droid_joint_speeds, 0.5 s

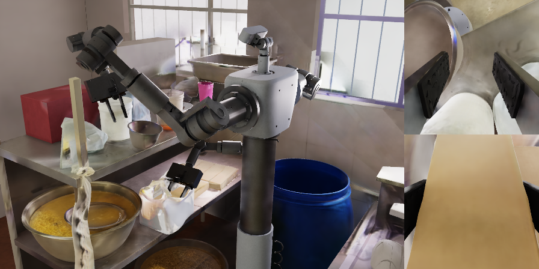R joints -72 93 63 -72 51 71 -74, 408 77 119, -3 75 -66, 100 4 0, 75. L joints -53 63 58 -78 28 -95 3, 433 355 599, -29 -8 -95, 38 90 -19, 41. Camera -756 1446 1102, 55 -76 -34, -81 -59 0

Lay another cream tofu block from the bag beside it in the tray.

[0.03, -0.02, 0.04, -0.05, 0.09, 0.07, 0.02, 0.23, 0.00, 0.00, 0.00, 0.00, 0.00, 0.00, 0.00, 0.58]
